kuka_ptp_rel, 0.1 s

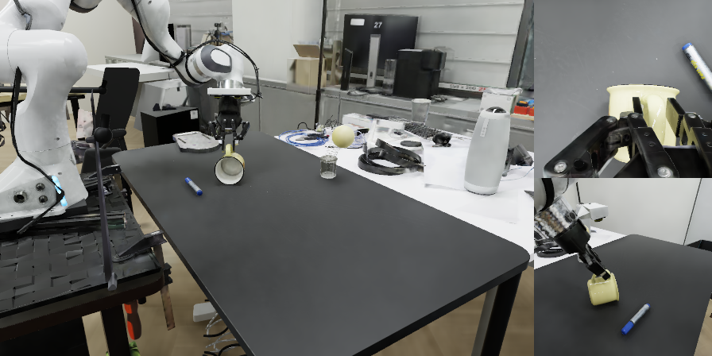R joints 60 45 -44 -108 12 118 -49, 508 102 113, -28 -46 -84, -87 50 1, 30. Camera 20 -1013 492, 46 81 -37, 87 -49 -1

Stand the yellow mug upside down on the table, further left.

PTP_REL {A1 0.05, A2 0.13, A3 -0.09, A4 0.12, A5 0.10, A6 -0.13, A7 -0.04}
GRIP(29.7)
